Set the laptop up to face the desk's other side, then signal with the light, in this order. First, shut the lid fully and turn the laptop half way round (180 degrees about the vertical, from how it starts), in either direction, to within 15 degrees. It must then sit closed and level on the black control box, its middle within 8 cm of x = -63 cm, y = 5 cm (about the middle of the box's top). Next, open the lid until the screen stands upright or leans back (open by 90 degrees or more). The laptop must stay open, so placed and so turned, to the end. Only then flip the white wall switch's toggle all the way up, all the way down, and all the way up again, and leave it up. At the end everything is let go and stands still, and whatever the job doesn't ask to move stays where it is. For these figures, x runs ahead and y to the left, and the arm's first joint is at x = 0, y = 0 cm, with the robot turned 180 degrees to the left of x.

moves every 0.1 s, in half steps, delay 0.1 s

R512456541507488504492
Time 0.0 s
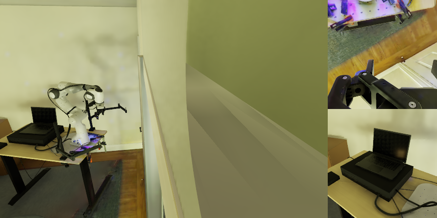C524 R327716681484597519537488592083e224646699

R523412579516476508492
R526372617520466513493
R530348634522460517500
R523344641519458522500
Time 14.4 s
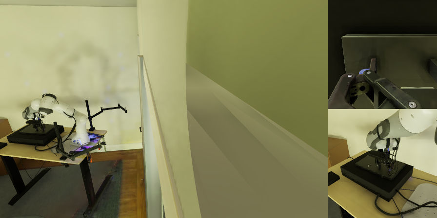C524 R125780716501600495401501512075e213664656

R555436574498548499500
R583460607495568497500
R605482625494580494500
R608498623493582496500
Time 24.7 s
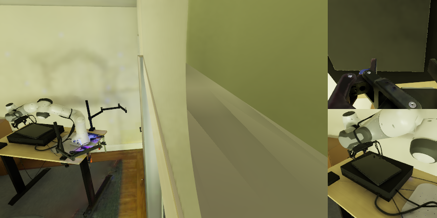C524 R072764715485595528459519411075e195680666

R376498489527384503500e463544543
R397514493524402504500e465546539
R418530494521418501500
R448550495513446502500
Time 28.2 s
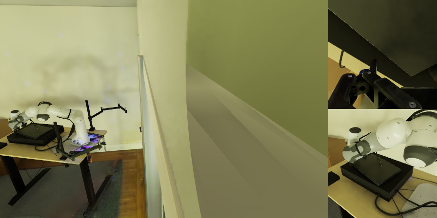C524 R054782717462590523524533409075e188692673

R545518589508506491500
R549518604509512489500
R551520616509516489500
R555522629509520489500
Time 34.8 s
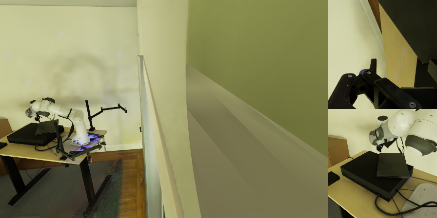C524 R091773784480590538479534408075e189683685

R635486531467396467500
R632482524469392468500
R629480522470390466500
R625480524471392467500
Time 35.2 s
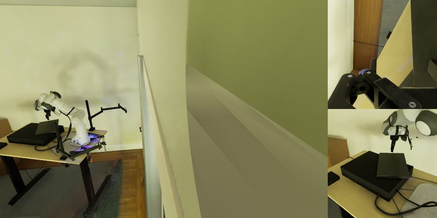C524 R110774793483597516532521408075e197670700

R621482526473396468500
R608484528476406470500
R597484530480414472500
R569502519485436479500
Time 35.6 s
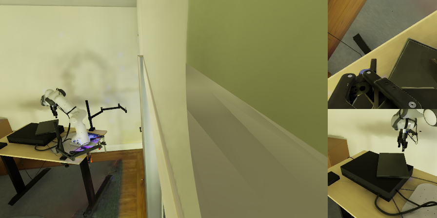C524 R129773798494600498576503435075e202666711

R546522506489454483500
R523536494493472488500
R511544490495484490500
R508544491497492491500
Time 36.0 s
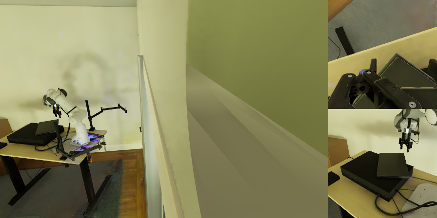C524 R135777799500600493589497454075e203667715

R508540495498498492500
R506534502e484520502
R501528506
R500516507
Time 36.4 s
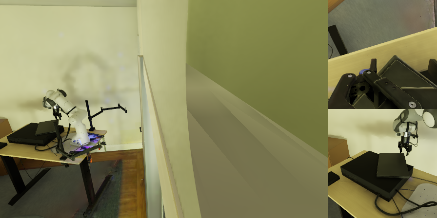C524 R136783797504600491590493456075e201669715

R497508508
R497500508
R496496507
R496496507
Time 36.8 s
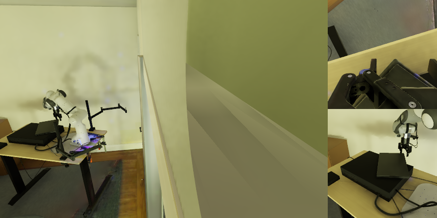C524 R136786797504600492590492456075e200671715

R496496507
R496496507
R497496508
R498498506
R501498506
R502500504
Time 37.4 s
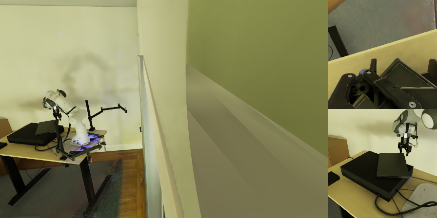C524 R135785797504600492590493456075e200671716

hold
hold
hold
hold
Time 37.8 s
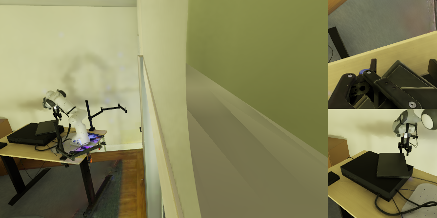C524 R135785798504600493590493456075e199671716

hold
R502498497
R503500492
R505502484
R510502478
R511504472
R514506464
R516504460
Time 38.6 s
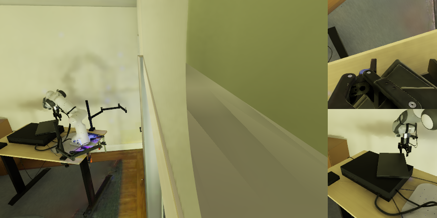C524 R135786797505600492589492456075e199671715

R516500460499498502500
R515496459
R517496456498500503500
R519496445494500501500
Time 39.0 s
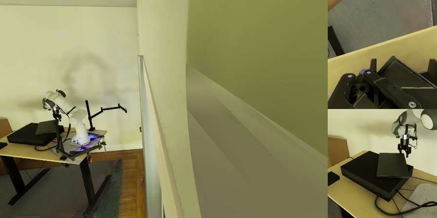C524 R136787794506600492589491456075e199671714

R523498432490498501500
R526500419487498498500
R532500411485498497500
R534502403483500496500
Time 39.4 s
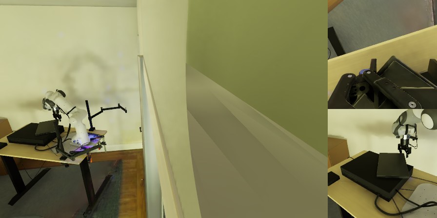C524 R136787794505600492589492455075e199670713

R542502396483502496500
R545502394485504497500
R548502390485504497500
R546502392487504498500
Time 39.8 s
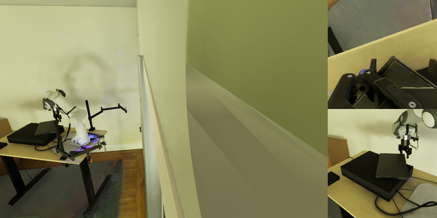C524 R139787791506599491587491452075e201668712

R546502392487506498500
R546502389488506500500
R546500389488506500500
R546500389487506501500
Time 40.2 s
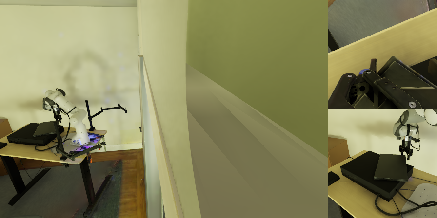C524 R142787786506599490585490448075e202665709

R543500390487506501500
R541500393489506502500e546448466
R549500381489508502500
R547498380489506502500
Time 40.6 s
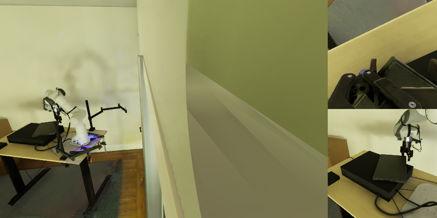C524 R145788782506599490582490443075e204662706

R542498384489506502500
R539498392489506502500
R533496398489506502500
R532496396489504502500
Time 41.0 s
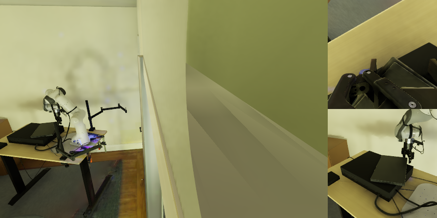C524 R150788776505599489578489438075e208658703

R533496395489504502500
R530496391491504503500
R530496388492504502500
R530496388492504502500
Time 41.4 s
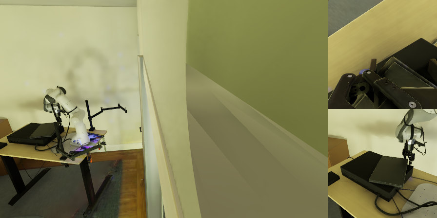C524 R152788772504599489575489434075e210656701

R529494390492504502500
R528494387492504502500
R529494390492502502500
R527494389492502502500
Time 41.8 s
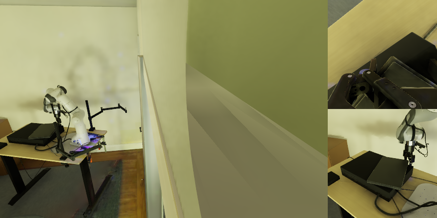C524 R154788766504599489570489430075e213653699

R528494392492502502500
R525494392492502502500
R524492394492500502500
R525494392492500502500
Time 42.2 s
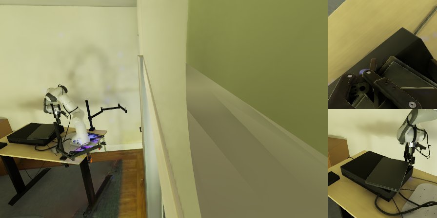C524 R156787762502599489566490425075e217650697

R526494386489500502500
R529494378487500501500
R530496374486500500500
R528498373488500500500
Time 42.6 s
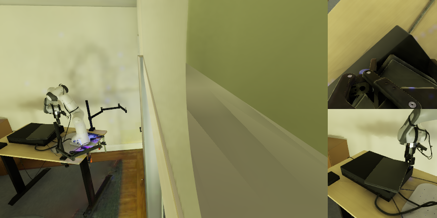C524 R158786758501599490561492421075e221648696

R526500376488498500500
R524500382488496500500
R523502388490496501500
R518502402490494501500
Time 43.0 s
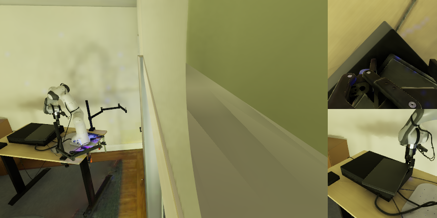C524 R159786753501599490557491419075e224646696

R517502404490492501500
R514500409490492501500
R515500407490494501500
R515500407490494501500
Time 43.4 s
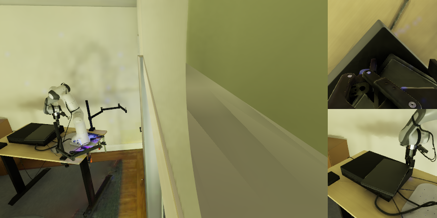C524 R160786751500599490555491417075e226645696

R513500411490492501500
R511500417490490501500
R511502421490490501500
R510502423491488499500
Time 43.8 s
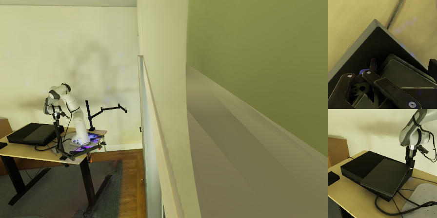C524 R160786749500599489554491416075e227644696

R500500500500500500500
hold
hold
R502502497
R506504494
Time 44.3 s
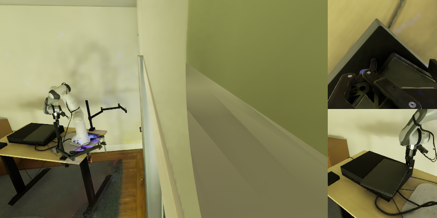C524 R160785750499599490553492416075e227644696

R506504494
R506504494
R504504493
R503504495
R503504495
R502502497
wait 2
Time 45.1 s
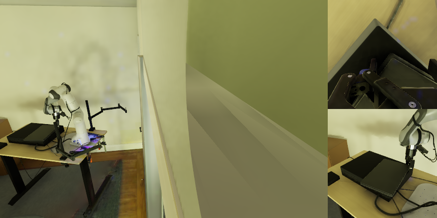C524 R160786749500599489553491416075e228644697

R502466504
R502432508
R499398509
R492374505
R462388456498502506500
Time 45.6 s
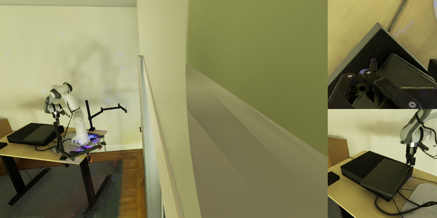C524 R161779752502600492555492417075e232642698

R435414410499500504500
R410448367502500504500
R395476346507498500500
R388492342513496499500
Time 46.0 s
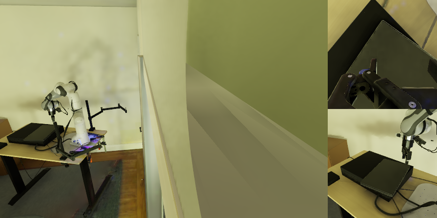C524 R152767740499600491556493417075e243639701

R386498349517496496500
R380502358518498498500
R375504362517500499500
R372504362516500498500
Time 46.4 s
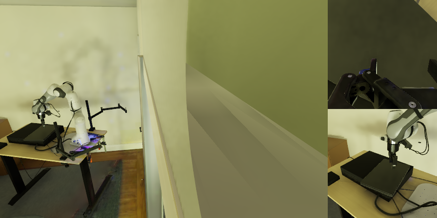C524 R135766712500600497559498419075e236641691

R371504361516500498500e409554379
R374502363514500497500e414562379
R375502366514500500500
R383500379514500500500
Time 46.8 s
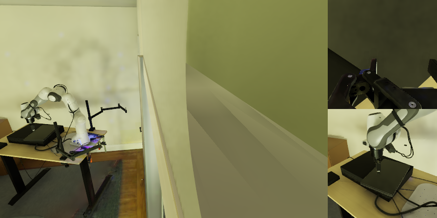C524 R121767693500600501561501421075e226646680

R393500390514500500500
R410512411510502499500
R422524425510502499500
R447542456507502500500
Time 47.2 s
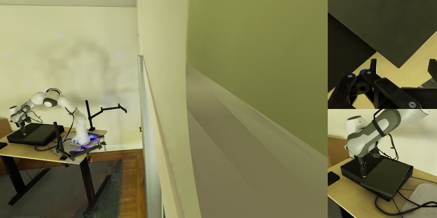C524 R109768677500600507562505422075e218654668

R466554478
R482556495
R483552504
R481542504498504506500
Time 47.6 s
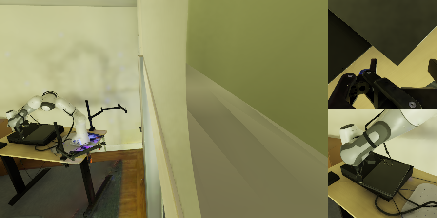C524 R107777673503599510563506422075e213660663

R482536502497502508500
R483530501497500508500
R485528497497500508500
R485516497497498508500
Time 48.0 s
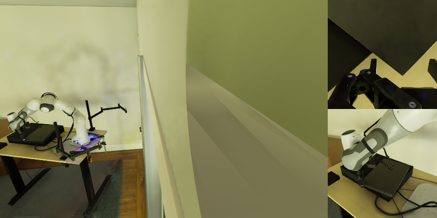C524 R107784675503599510561506421075e210663662

R486508496497498508500
R484498495497498508500
R484494495497498508500
R484494495496498507500
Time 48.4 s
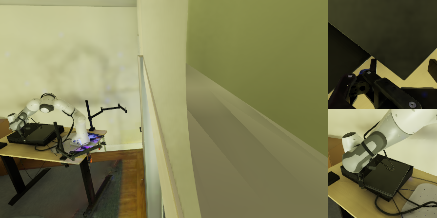C524 R107786675503599510561506421075e209664662

R484494495497498505500
R489494495
R492496497
R494496498
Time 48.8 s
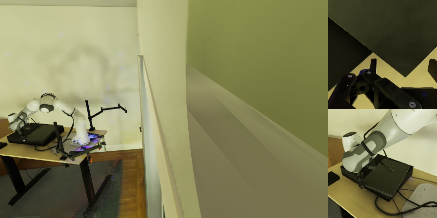C524 R105786674501600509561506421075e209664662

R497496498
R498496499
hold
hold
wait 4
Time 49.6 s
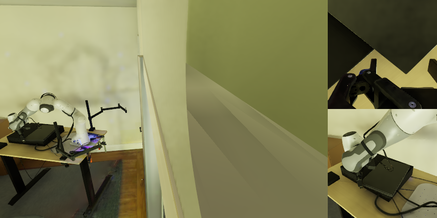C524 R105785674500600509562507422075e209664662

R501500506
R501500513
R500502522
R501502527
R502502530
R502502530
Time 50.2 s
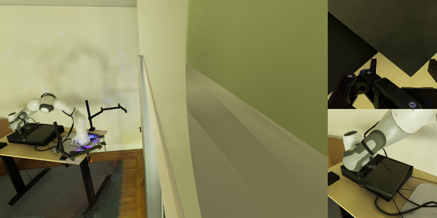C524 R104785677501600509562507421075e209664662

R505502529
R505502532503500499500
R506504542
R507504552506502499500
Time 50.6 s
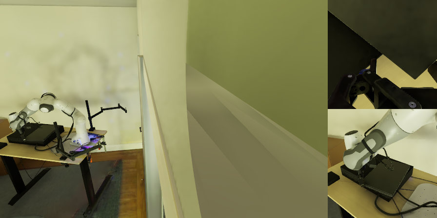C524 R104785678501600508561506421075e209664663

R505504565507502500500
R506506578510502499500
R506506590512502500500
R505506599513502499500
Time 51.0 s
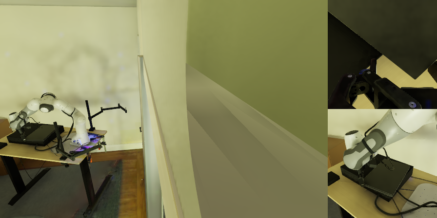C524 R104785678500600508561506421075e209664663

R502508606513504499500
R502510611513506499500
R501510615514508497500
R499512612514510497500
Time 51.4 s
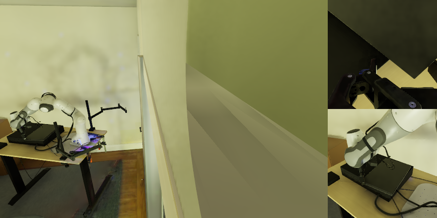C524 R103784682500600507558506419075e208664665

R500514610514510497500
R501516615515512495500
R501516613515512495500e477522506
R499516623515516495500
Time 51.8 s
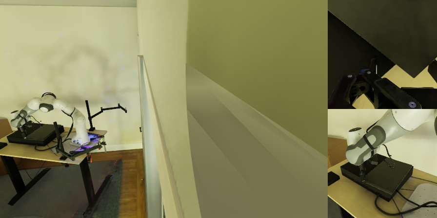C524 R102784686500600507556506417075e207664666

R498516620515516495500
R498516635516518494500e469528511
R499516645516520494500
R503518638516518494500
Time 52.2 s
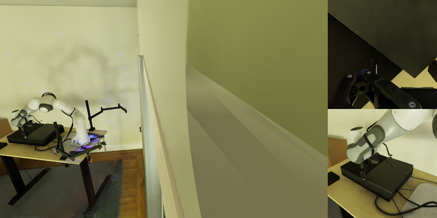C524 R101784691500600506551506414076e206664667

R507518614516512494500
R508516594514510493500
R511516600514512493500e478522505
R511518605514512493500
